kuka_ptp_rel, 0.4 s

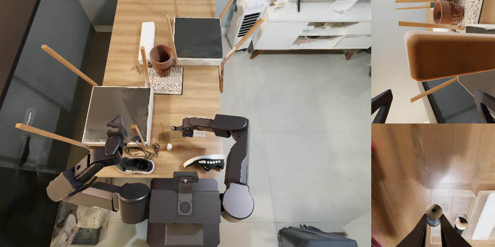R joints -76 12 114 -78 -74 14 66, 417 -24 53, -2 -9 -100, 100 -6 -1, 16. L joints 33 -72 0 140 41 -41 -76, 342 299 450, 94 0 -34, -34 0 -94, 99. Camera 50 6 1293, 33 -1 -94, 1 -100 1

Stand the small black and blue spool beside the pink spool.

R: PTP_REL {A1 2.84, A2 7.34, A3 -3.26, A4 -7.26, A5 5.09, A6 -0.23, A7 -13.29}
R: GRIP(11.2)
